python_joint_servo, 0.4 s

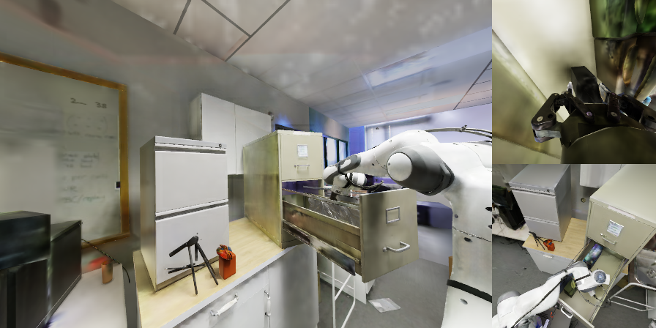R joints -17 0 -27 -112 15 122 -16, 475 -377 208, 31 6 -95, 52 82 22, 64. Camera 49 521 540, 81 -59 2, -59 -81 -3
arm.servo_j([-0.292, -0.007, -0.468, -1.957, 0.270, 2.124, -0.287])
arm.gripper.move(0.064)

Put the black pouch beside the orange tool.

arm.servo_j([-0.291, -0.003, -0.470, -1.951, 0.270, 2.117, -0.285])
arm.gripper.move(0.011)
